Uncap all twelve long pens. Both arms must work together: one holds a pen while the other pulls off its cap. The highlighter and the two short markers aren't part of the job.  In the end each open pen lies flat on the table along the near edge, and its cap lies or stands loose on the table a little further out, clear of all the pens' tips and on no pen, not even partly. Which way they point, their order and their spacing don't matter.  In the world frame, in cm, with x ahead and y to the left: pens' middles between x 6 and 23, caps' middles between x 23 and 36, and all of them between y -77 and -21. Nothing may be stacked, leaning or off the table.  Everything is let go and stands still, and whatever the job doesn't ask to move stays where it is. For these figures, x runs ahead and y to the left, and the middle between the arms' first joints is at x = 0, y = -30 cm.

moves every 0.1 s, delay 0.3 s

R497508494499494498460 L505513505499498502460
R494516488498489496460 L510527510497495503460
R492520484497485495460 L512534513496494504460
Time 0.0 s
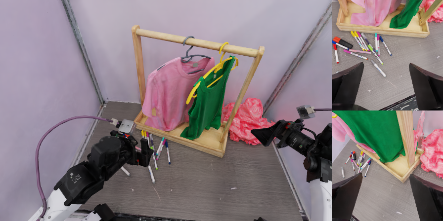C546 R590624345459520589588533534090 L477640336544538581590481460090

R489525485497482495480 L516535518497492503476
R486528486497479495485 L515529521500489501480
R484527487498478495494 L516525522502488499491
R483527487499478494500 L517525522502487498500
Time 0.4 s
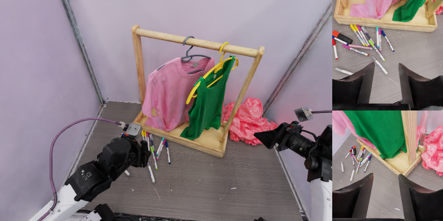C546 R590628343454524585587530539043 L479650337540546579592485463042

R481526488500478494500 L517524523502486497500
R480523488501478494500 L517523523502486497500
R479523490501477494500 L518525523502486497500
R479523490502477494500 L518526523502486497500
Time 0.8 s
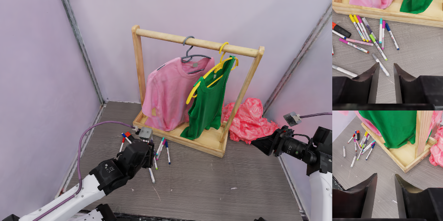C546 R587637341442531575581529551033 L484664342530553579595490471028

R480521491502478495500 L518525522502487497500
R480519492504477495500 L521523524502486496500
R479519493504477495500 L524521526503486495500
R480517494504478496500 L524516525503487495500
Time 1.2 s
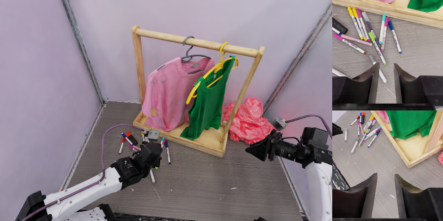C546 R584647339432538562573526564033 L489676347520556580598493481028

R480516494504479496500 L526513527504487494500
R482517495505480495500 L529508529505486493500
R483518496504480495500 L532505531505486492500
R484520497504481494500 L530511529504486494500
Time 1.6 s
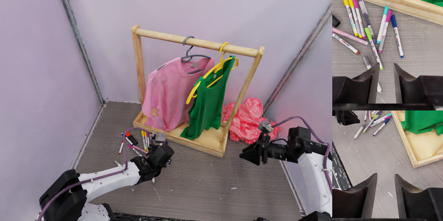C546 R579656337423542547560522577033 L493690351509561579600497491028

R485522497503482494500 L525516527503486495500
R485522497503482494500 L522520525502486497500
R489516496502486496500 L517511520503489496500
R487522496502483495500 L513498515504492496500
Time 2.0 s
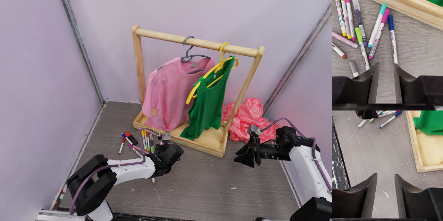C546 R575663337418546533545518587033 L500699357501563578600497501028

R484529496502480493500 L508486511506494495500
R480536496503476492500 L508481511506495496500
R479541496503474491500 L508482510506496496500
R482539497505475492500 L508483510506497497500
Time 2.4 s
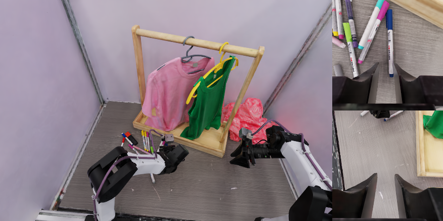C546 R571669338416550522532512594033 L503708360495566575600498509028

R484536498505478493500 L505486507504498498500
R487530498505481494500 L502492504
R491520497504487496500 L500496501
R493516497503489497500 L500498500
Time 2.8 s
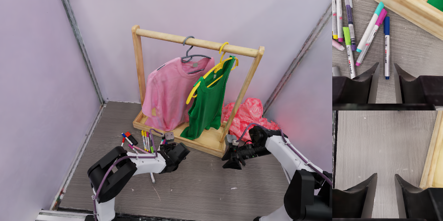C546 R565681338418557503509508599033 L504705362494563578599494512028

R493514497502491498500
R492514496501491499500
R492514496500491499500
R493512495500492499500
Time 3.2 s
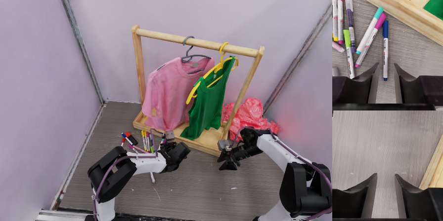C546 R563687338422562495496503600033 L505703363494562579599494513028

R493511495499493499500
R493510495500493499500
R493510495499493499500
R494507495499495500500
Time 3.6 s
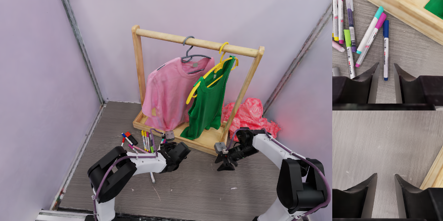C546 R561691339424564491489501599033 L504704363494562578599494513028

R496505495498497501500
R497501495
R497501494498498501500
R497501494497499501500
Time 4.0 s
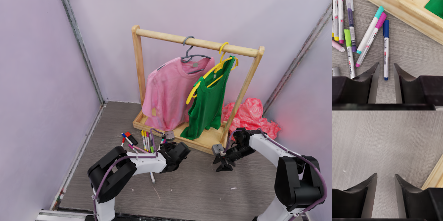C546 R560694339425565488484499599033 L504704363494562578599494513028

R497501494497499501500
R497501494497499501500
R497500494497499501500
R498500494497499501500
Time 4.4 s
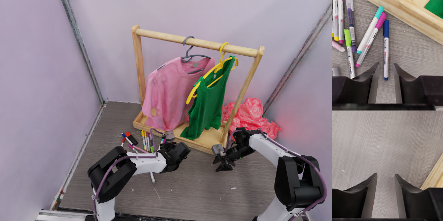C546 R560694339425565488483499599032 L504704363494562578599494513028

R499499495
R499499497
R499499498
hold
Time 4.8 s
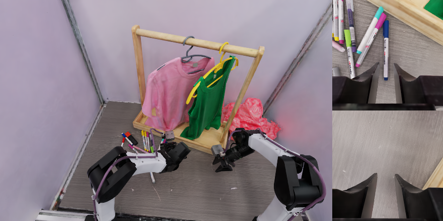C546 R560694338425565486482500598032 L505703363494562578599494513028

hold
hold
hold
hold
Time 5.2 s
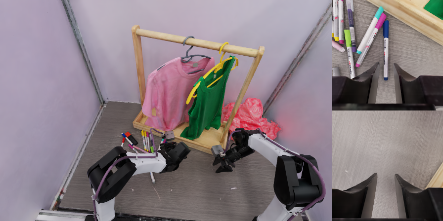C546 R560694337425565485482501598032 L505703363494562578599494513028

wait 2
L501510496498501502500
L502520492497502505500
L501527492495502506500
L497534492494501508500
L493534495494500508500
